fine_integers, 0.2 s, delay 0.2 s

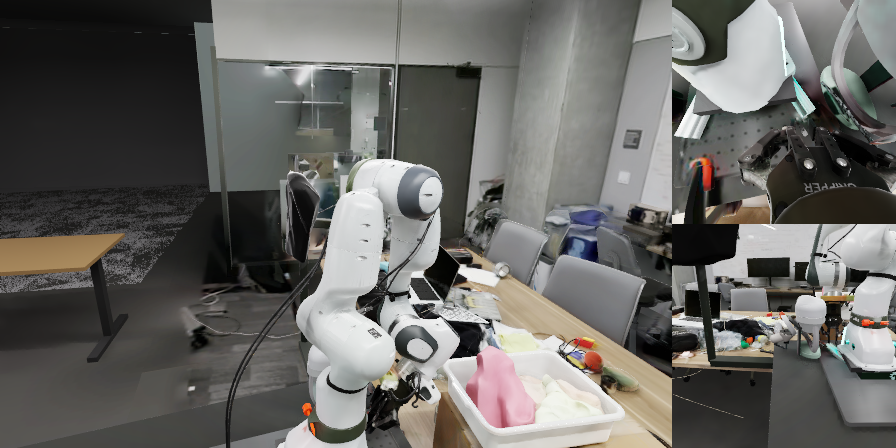R 101 89 240, -62 7 -79, 14 99 -2, 25. Camera -202 -659 1029, 26 92 -28, 96 -27 0
10064,8868,24044,-1888,-24668,-334,2495

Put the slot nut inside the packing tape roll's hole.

10395,9173,23461,-1722,-24870,-490,2525
